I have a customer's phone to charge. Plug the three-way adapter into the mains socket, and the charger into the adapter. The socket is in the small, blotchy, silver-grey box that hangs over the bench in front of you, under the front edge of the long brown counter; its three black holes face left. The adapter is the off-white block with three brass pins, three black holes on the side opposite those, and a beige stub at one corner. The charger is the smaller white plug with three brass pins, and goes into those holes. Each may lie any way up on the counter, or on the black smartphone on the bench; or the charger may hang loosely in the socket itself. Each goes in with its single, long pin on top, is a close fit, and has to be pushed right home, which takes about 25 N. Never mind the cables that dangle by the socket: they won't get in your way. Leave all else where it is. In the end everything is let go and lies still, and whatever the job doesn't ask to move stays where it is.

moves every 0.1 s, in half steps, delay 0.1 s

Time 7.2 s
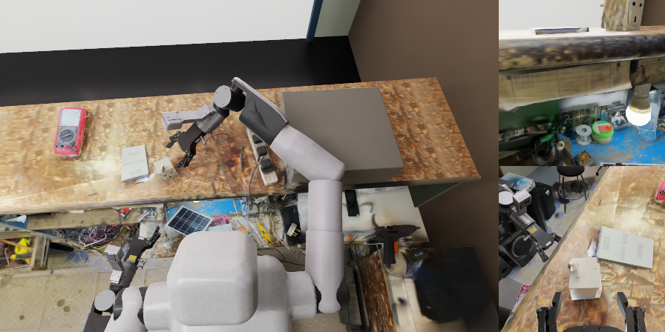C565 R437700352431564466454498589071e544670325 L405760313520527594598498480071e405701182

hold
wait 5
R493504493
R487510489502500498500
R485512487
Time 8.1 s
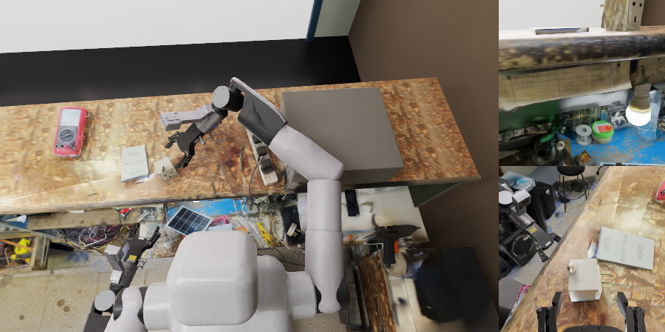C565 R435700351431564466453497588071e543670325 L405760313520527594598498480071e405701182

R487512487
R487510489
R487510489e498488498
R491508493e500484496
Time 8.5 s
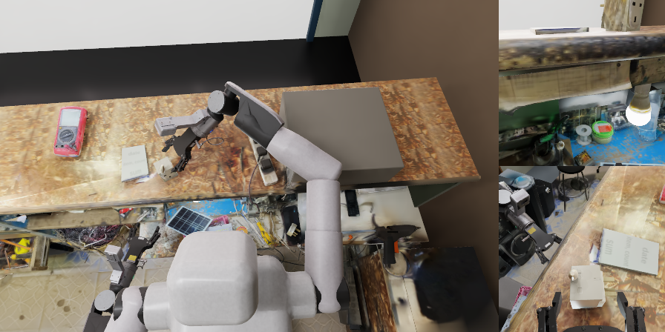C565 R432702348431564465453498588071e542670325 L405760313520527594598498480071e405701182

R494510497
R492508497
R492508495
R492508495
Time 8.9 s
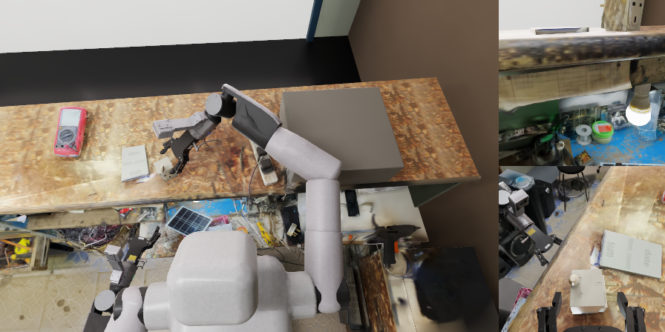C565 R431703348432565466453497588071e542669324 L405760313520527594598498480071e405701182

R492510495
R492510495
R494508496e500490498
R494508496e500488498
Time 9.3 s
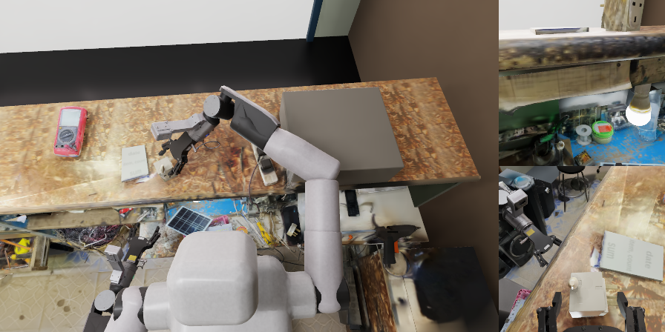C565 R430704347431564465453498588071e541668324 L405760313520527594598498480071e405701182

R496508500
R494506497
R492506497
R492506495
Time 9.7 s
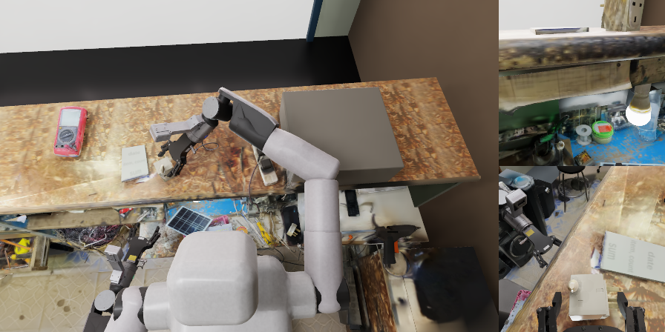C565 R429705346432565466453497588071e541668324 L405760313520527594598498480071e405701182

R494508496
R494508496
R494508497
R496506498
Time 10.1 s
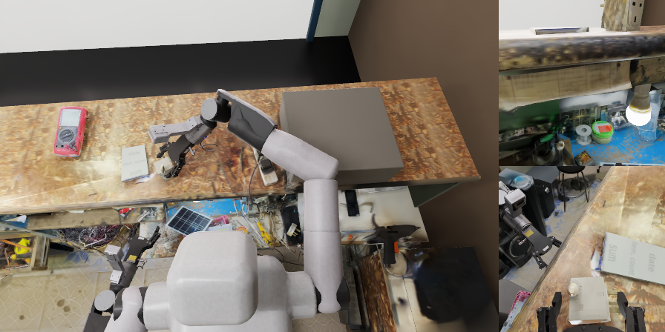C565 R428706346432565466453497588071e540668324 L405760313520527594598498480071e405701182

R500504500e502494498
hold
hold
hold
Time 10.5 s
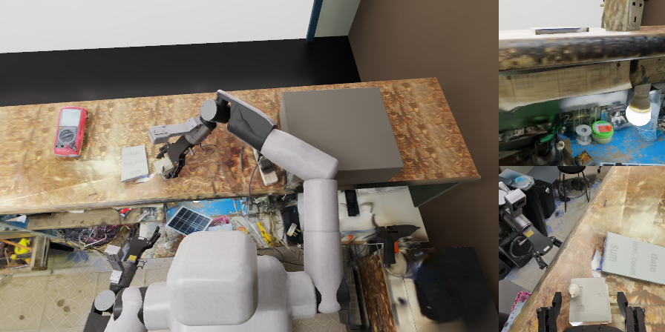C565 R428707346432565466453498588071e540667324 L405760313520527594598498480071e405701182

hold
hold
hold
R500500500502500500460
R500500502502500500460
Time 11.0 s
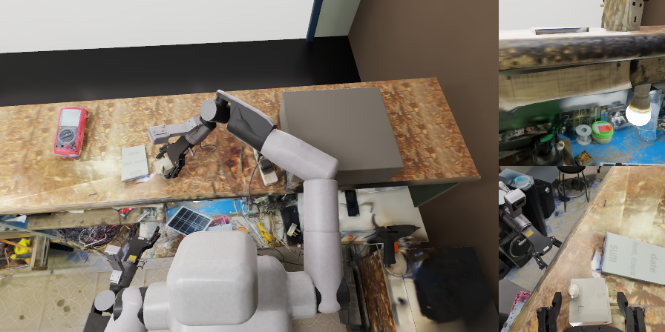C565 R428707346432565466453497588058e540667324 L405760313520527594598498480071e405701182

R500500500500500500460
R500500500500500500460
R500500500500500500460
R500500500500500500460
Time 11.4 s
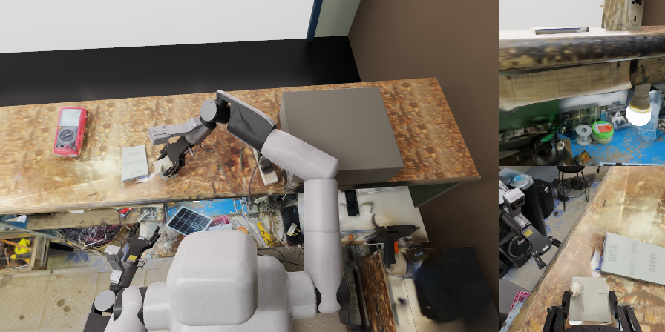C565 R428707346432565466453497588048e540667324 L405760313520527594598498480071e405701182

R502488498
R502476498502500502490
R502466498
R502466498
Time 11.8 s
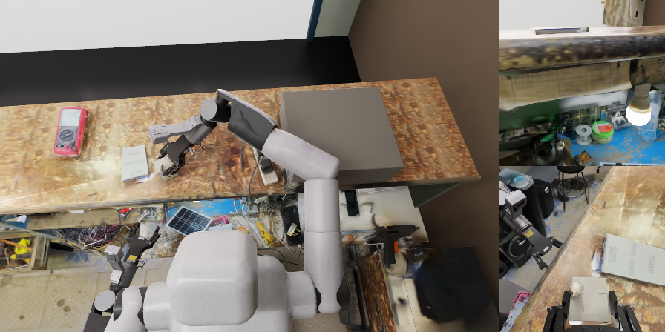C565 R428704346431565467453496588048e541666324 L405760313520527594598498480071e405701182

R502472498
R505476492503504506490
R507478485505506510490
R510478477507504513490
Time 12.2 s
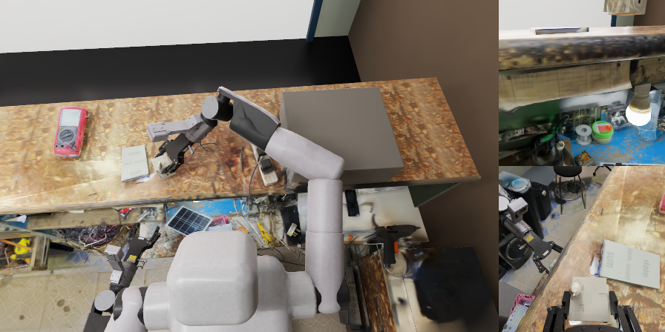C565 R429699344428563470456493589048e545664323 L405760313520527594598498480071e405701182

R510478477507504513490
R510478477507504513490
R507484485503504508490
R508490481503504508490e533496493
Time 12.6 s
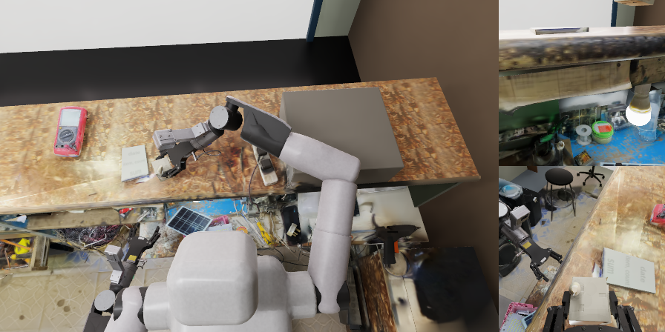C565 R430696340423558475459485590048e554665322 L405760313520527594598498480071e405701182

R508492477507506511490e541500491
R511492471509504513490
R511490471507504513490
R510494475505504510490
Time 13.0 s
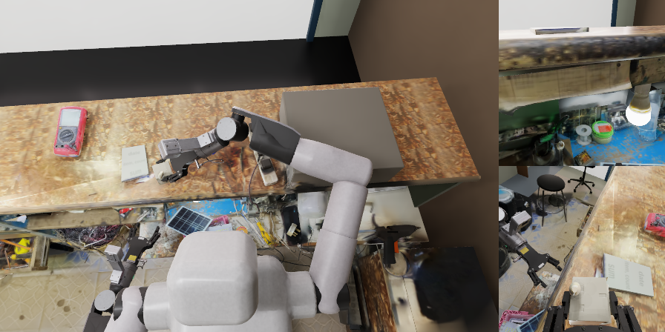C565 R432694335417553481465477591048e562665320 L405760313520527594598498480071e405701182

R508494475505506512490
R508492473507506515490
R511494469507504515490
R511494471507506515490
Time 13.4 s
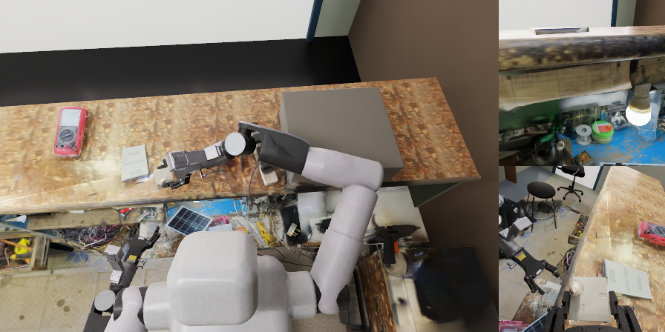C565 R434693330411545488472469591048e570669318 L405760313520527594598498480071e405701182

R508496477505504510490
R508496475505504512490
R508496475507506517490
R511500469507506517490
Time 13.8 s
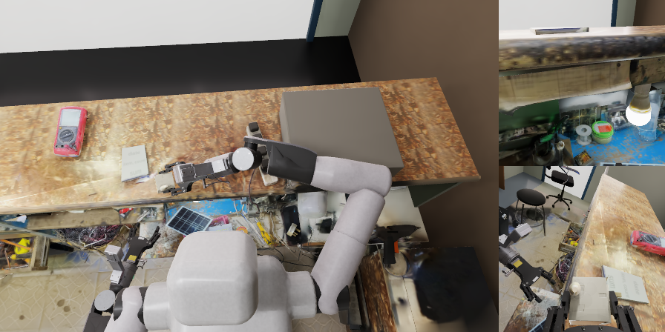C565 R435692326408537493478463590048e575672316 L405760313520527594598498480071e405701182

R509498471507506515490
R509500471506506519490
R508504473508506523490
R509512471506506521490
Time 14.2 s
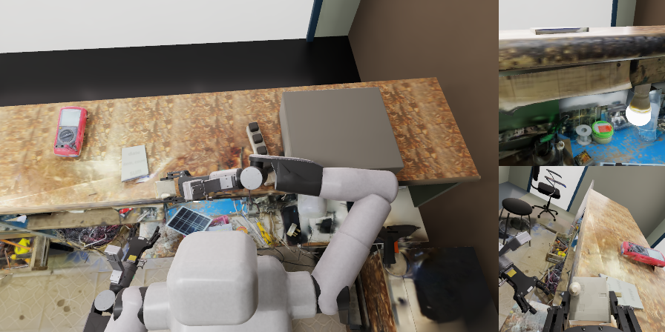C565 R436692320403524500488455588048e581677314 L405760313520527594598498480071e405701182

R508516473506506525490
R506518474506506529490
R506522480500504520490
R508522481500502518490
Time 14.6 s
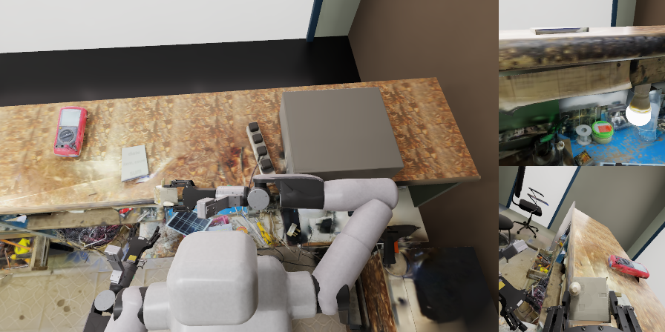C565 R438694316400507505500450586048e584686312 L405760313520527594598498480071e405701182

R511520485504504524490
R511524483502504522490
R515522485500504518490
R519518486502506520490
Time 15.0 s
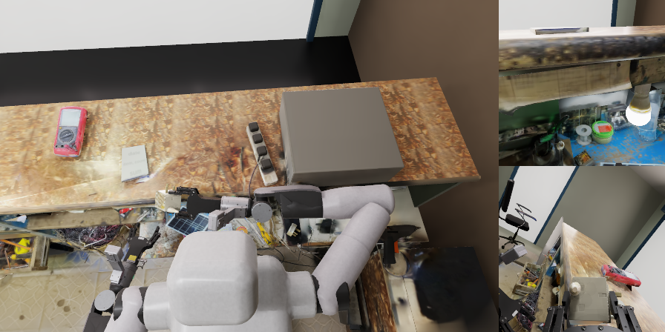C565 R440697313401491507511446584048e586693310 L405760313520527594598498480071e405701182

R521518486504506520490
R515518487501502514490
R519514492501502512490
R524512496505504514490
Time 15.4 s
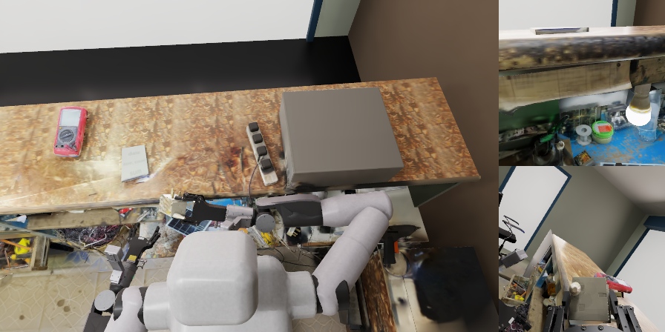C565 R444699310403478509520445581048e587700307 L405760313520527594598498480071e405701182

R526514496505504516490
R526516496505506514490
R518512498501504508490
R516510497501502508490
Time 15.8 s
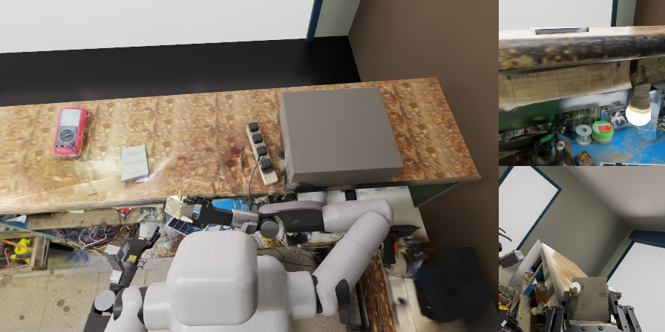C565 R448702309406469511527444578048e589704305 L405760313520527594598498480071e405701182

R520508500507502511490
R522512500505502510490
R522510502505502510490
R518510500505502508490
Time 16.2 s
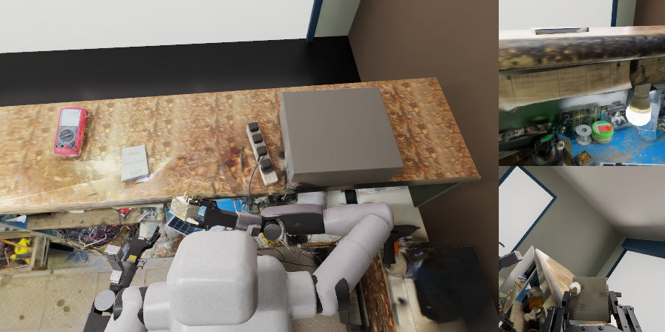C565 R453703309408461509532442575048e590706303 L405760313520527594598498480071e405701182

R516508501503502506490
R514506499501500506490
R512506499503502506490
R512506499504502504490
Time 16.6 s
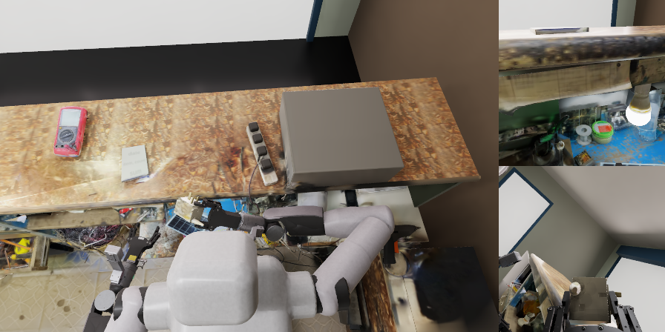C565 R455704308410457509536441573048e591708301 L405760313520527594598498480071e405701182

R510506499504500504490
R510504499
R508504499504502504490
R510502499504500504490
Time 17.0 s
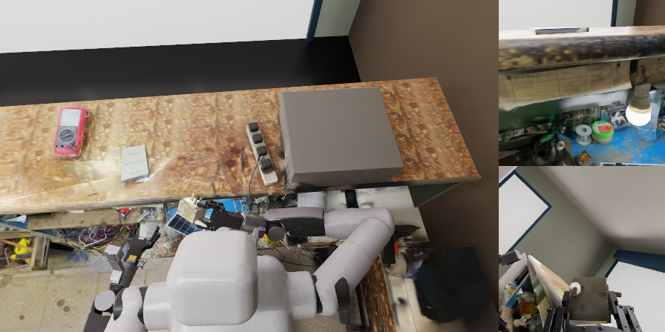C565 R457705308411454508537440571048e591709300 L405760313520527594598498480071e405701182

R508504499502500504490
R508502499
R508502499502500504490
R508502499504500504490
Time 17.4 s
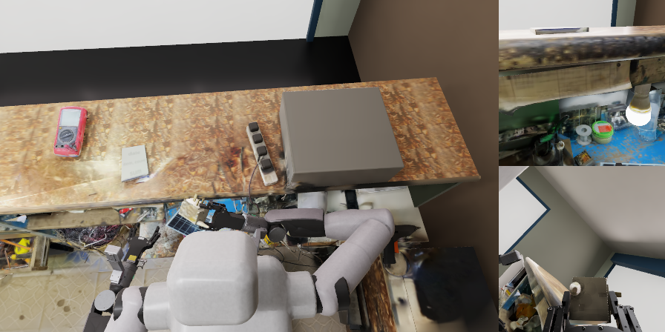C565 R459706307413452507538440570048e591710299 L405760313520527594598498480071e405701182

R508502501504502504490
R508500499
R506502499502500504490
R508502499504500504490
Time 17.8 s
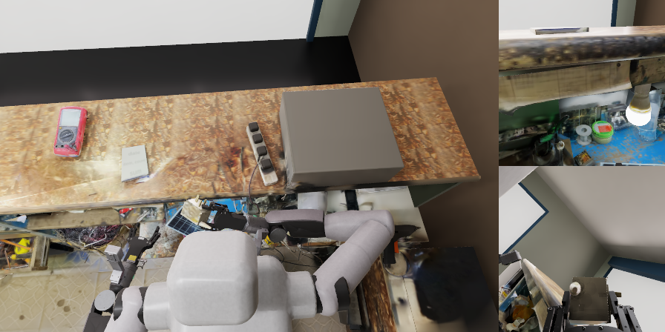C565 R460706307414450506540439568048e591711299 L405760313520527594598498480071e405701182

R506502501
R504498500
hold
hold
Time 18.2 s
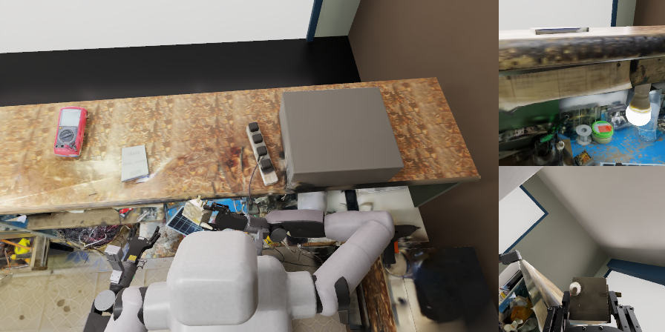C565 R461707307414449505541438567048e591711299 L405760313520527594598498480071e405701182

hold
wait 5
L508504499498500496500e500502500
L529516494494502481500e504504500
L559526487487506463500e506508499
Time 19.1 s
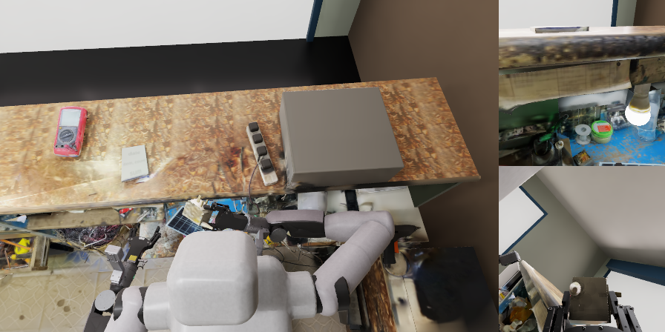C565 R461707307414449505541439567048e592711298 L407762312522528593597492479071e405702182

L590526482482510446500e512512499
L618516476482516430500e514516499
L639490474485518416500e516520499
L643458472488520407500e518520500
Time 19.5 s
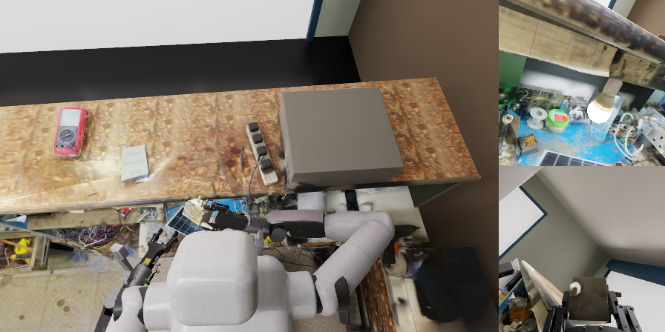C565 R461707307414449505541439567048e592711298 L431764307545522586578444474071e407705182

L637420474494522401500e518522502
L616388476501520398500e518522502
L584368477507518398500e518520502
L546362478510514403500e518520502
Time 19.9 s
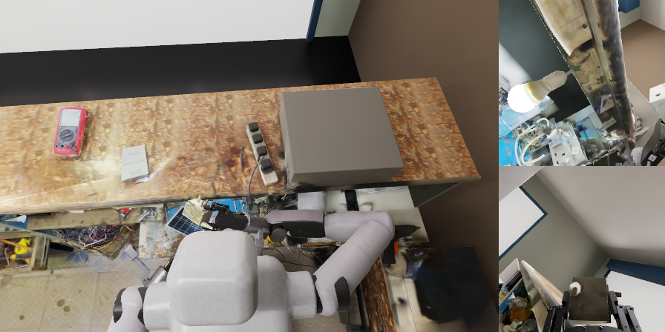C565 R461707307414449505541439567048e592711298 L455742301560481577514407466071e411709182

L514372481512510411500e516518503
L491394483512508425500e512516503
L483424487511504445500e510514503
L485458493507502468500e506508501
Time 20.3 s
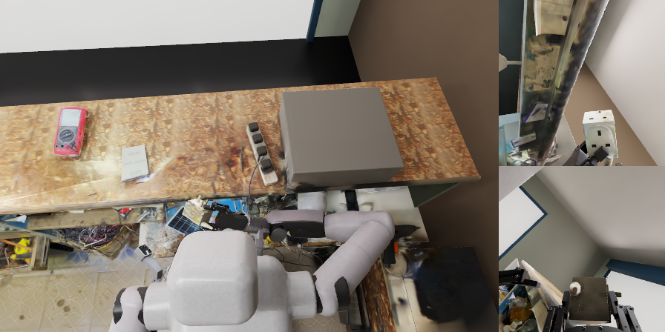C565 R461707307414449505541439567048e592711298 L454719297543444571459418459071e413711183

L494484497503500488500e504504500
L498496500
hold
hold
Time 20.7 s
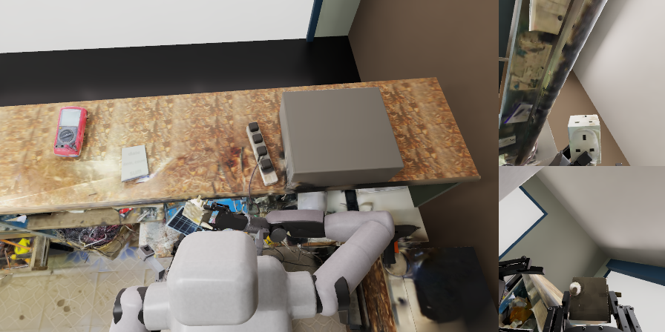C565 R461707307414449505541439567048e592711298 L453718297541442570457420459071e414713183

hold
L512480521498500498500
L525462540
L530450547
L530450549
L516468527
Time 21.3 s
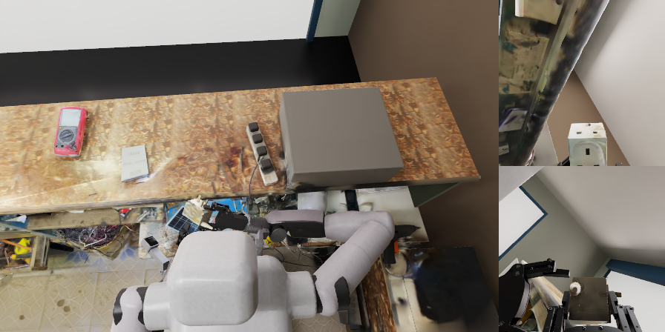C565 R461707307414449505541439567048e592711298 L459711307541443571457419460071e416716184

L503484506
hold
hold
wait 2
L500500502500500500460
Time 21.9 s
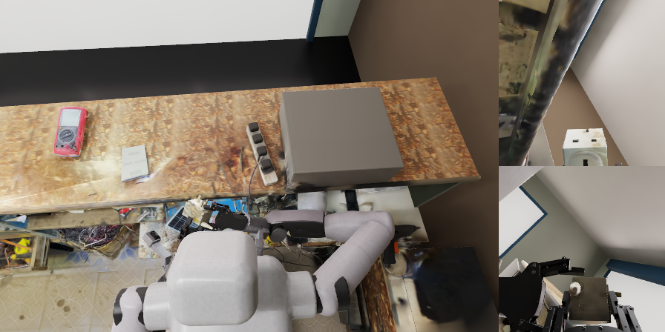C565 R461707307414449505541439567048e592711298 L460709307540442571456420459071e417719185

L500500502500500500460
L498500500500500500460
L498498500500500500460
L498498500500500500460
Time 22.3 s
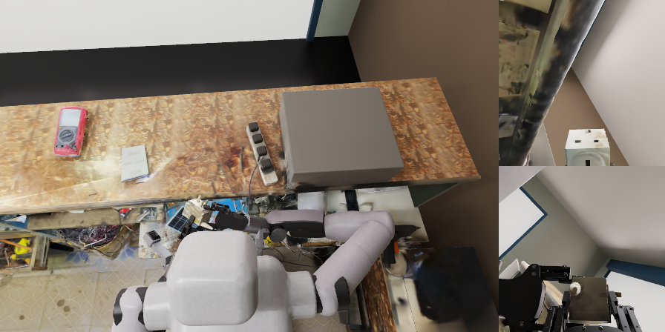C565 R461706307414449505541439568048e592711298 L460709308541442571456420460050e417719185

L498498500500500500460
hold
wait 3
R500502502502500500523
R500502502502500500523
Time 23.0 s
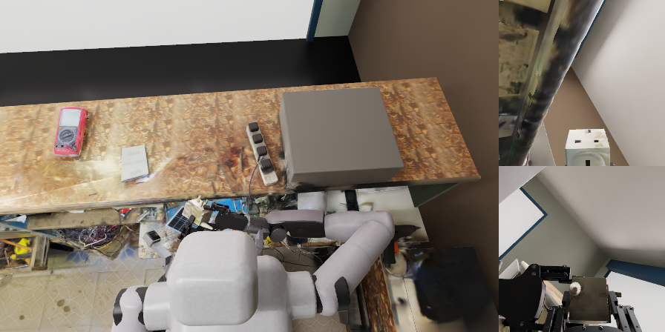C565 R461706307414449505541438567050e592711298 L460709308541442571456420460050e417719185

R500502502500502500519
R500500498500500500505
hold
hold
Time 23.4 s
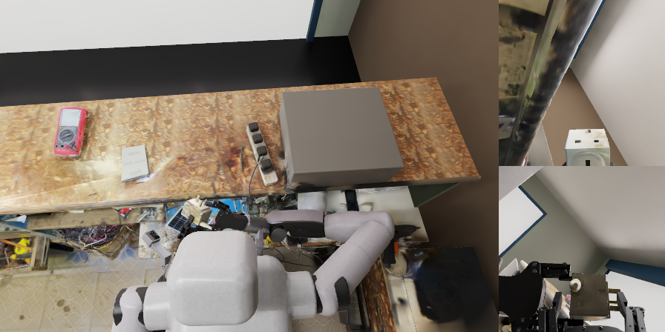C565 R461706307414448505541439567070e592711298 L459708308540442571456420459050e417719185

hold
R508506499
R516510499
R518512502
R518512502
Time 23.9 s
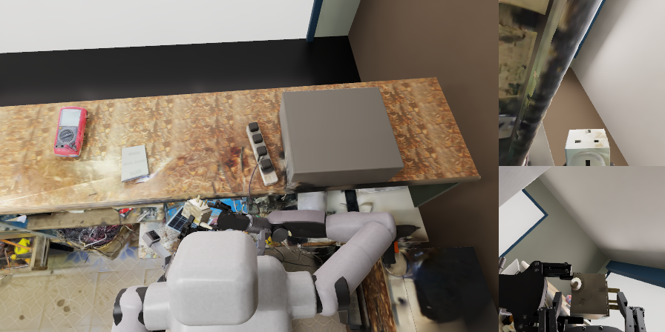C565 R464708307414449505541438567070e593711297 L459709308541442571456420460050e417719185

R516512499
R514512501
R510510501
R510508501
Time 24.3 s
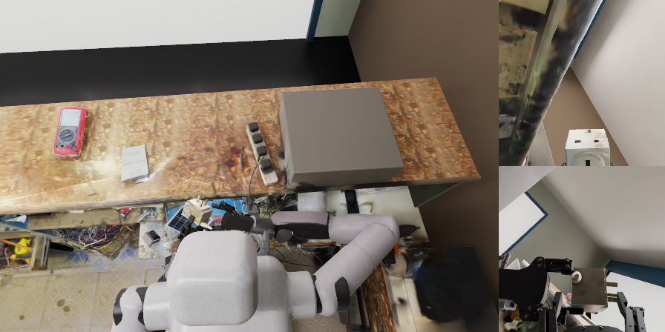C565 R466710307414449505541438567070e595710295 L459709308541442571456420460050e417719185

R510508499
R510508501
R510506501
R510506501
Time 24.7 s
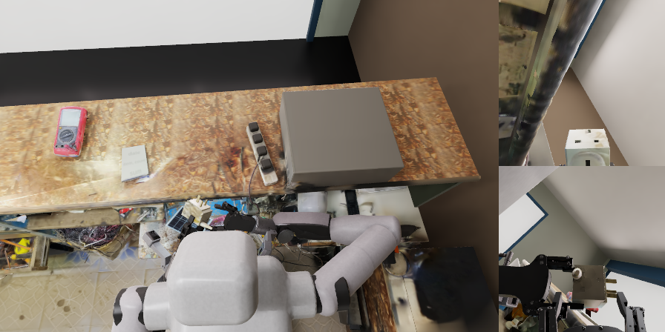C565 R468710307414449505541438567070e595710294 L459709308541442571456420460050e417719185

R508506501
R508506501
R508506499
R508506501
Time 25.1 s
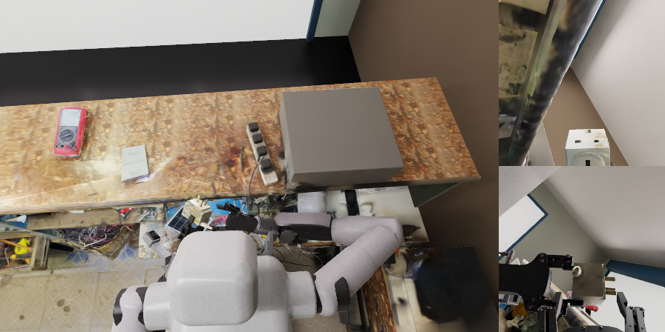C565 R469711306414449505541438567070e596710294 L459709308541442571456420460050e417719185

R508506501
R508506501
R508506499
R508506501
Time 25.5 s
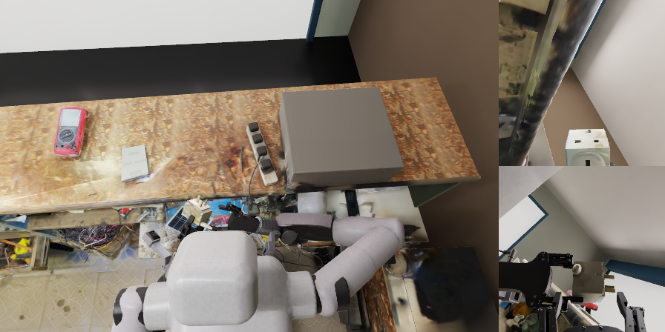C565 R471712306414449505541438567070e597709293 L459709308541442571456420460050e417719185

R508506501
R506506501
R502504500
hold
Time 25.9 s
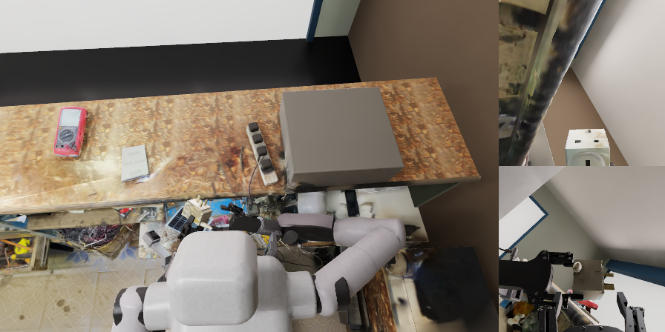C565 R472713306414449505541438567070e597709292 L459709308541442571456420460050e417718185

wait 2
L487510493505500506490
L473520486511500515490
L465534483516500525490
L463542481519498532490
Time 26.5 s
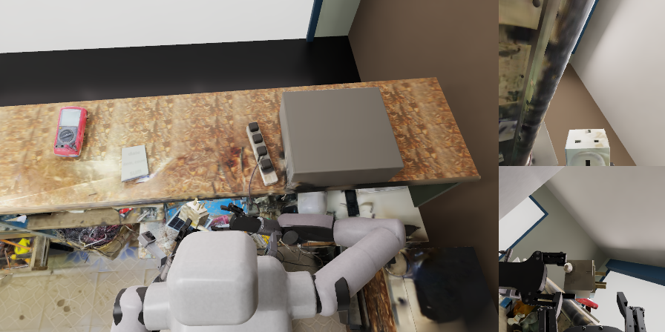C565 R472713306414449505541438567070e597709292 L455712305546442566464419454050e413719187

L469548487519498534490
L478550494519498534490
L488550499519498534490
L496550504519498534490
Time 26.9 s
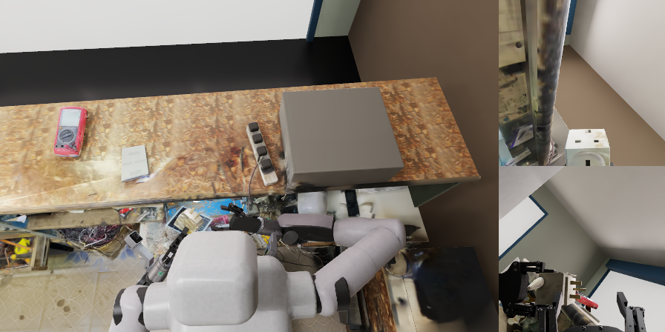C565 R472713306414449505541438567070e597709292 L452724302562447558488420441050e407722191

L505550506521498532490
L511550509521500532490e469526535
L517548513522500530490e462526541
L523548514522502530490
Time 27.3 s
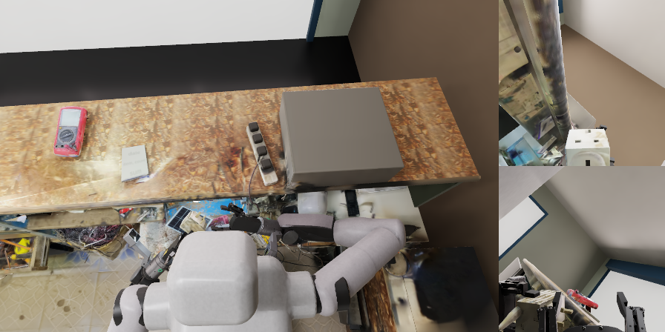C565 R472713306414449505541438567070e597709292 L454734304572454552504428430050e404727197

L527548518524504528490
L526548520526504526490
L524548522528504526490e467528559
L524548524526504526490e459522563
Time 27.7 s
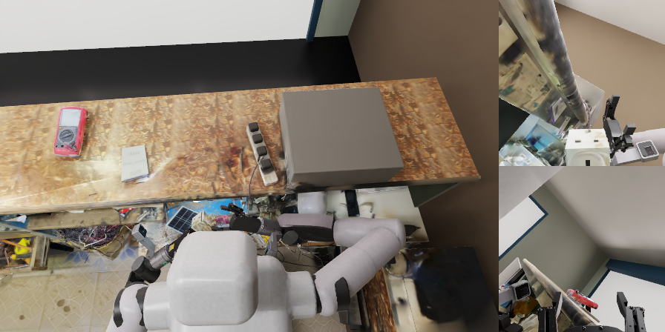C565 R472713306414449505541438567070e597709292 L460744307582461543516445418050e400734206

L524548522524508526490
L518538520520506520490
L512528519519504516490
L511522517515502511490e470504544
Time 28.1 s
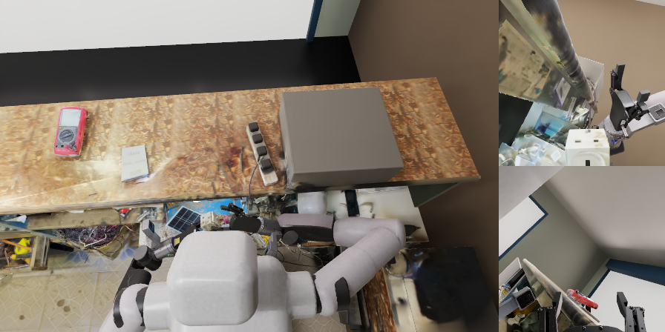C565 R472713306414449505541438567070e597709292 L464754310589470533520461410050e395737216

L509518515511502507490e464496543
L509518509507504509490
L507512509505502506490
L503508508506502504490
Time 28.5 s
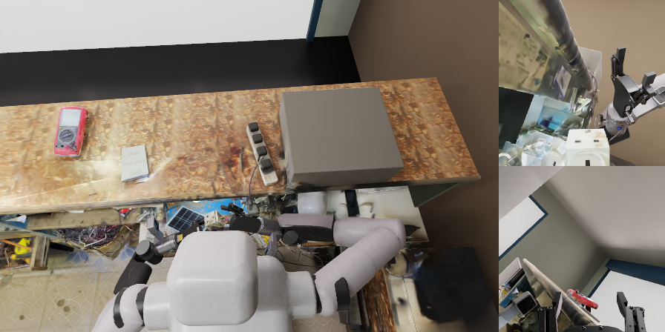C565 R472713306414449505541438567070e597709292 L466757312591473530521467408050e391738222

L503508508506502504490e475494530
L505508508506502503490e471490532
L504510504506504504490
L503506506506502504490
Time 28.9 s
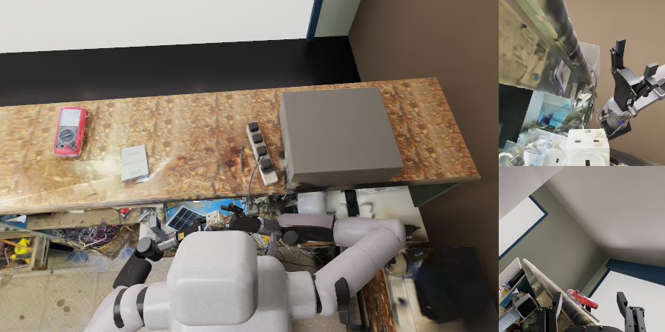C565 R472713306414449505541438567070e597709292 L467760314593475527520472406050e388737226

L502502504
Le489494507
Le489494507
hold
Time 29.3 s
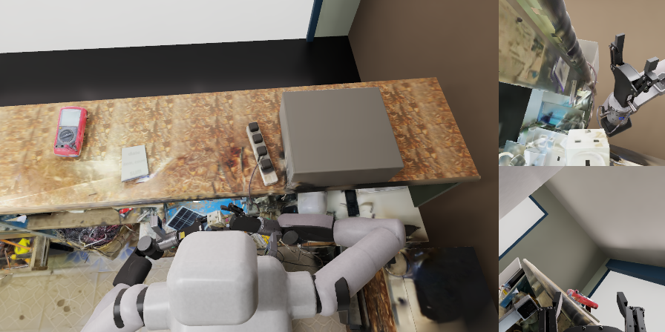C565 R472713306414449505541438567070e597709292 L467760314593476527520473406050e387737228

L498496504
L498496504
L500498504
L500498502
